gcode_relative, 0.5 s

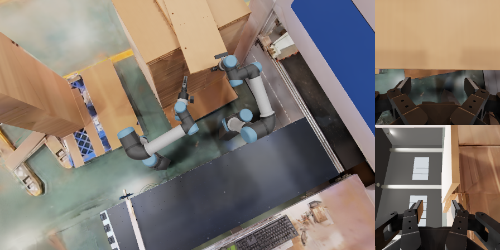R -377 54 537, -85 53 0, 0 1 -100, 45. L -375 325 501, -33 4 -94, 10 99 0, 85. Camera 196 -194 1941, -18 8 -98, 42 91 0

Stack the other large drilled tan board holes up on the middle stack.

T1 G91 G1 X8.8 Y-27.9 Z5.4 A0.0 B0.0 C0.0 S45.2
T2 G91 G1 X-6.8 Y1.7 Z0.1 A0.0 B0.0 C0.0 S84.9
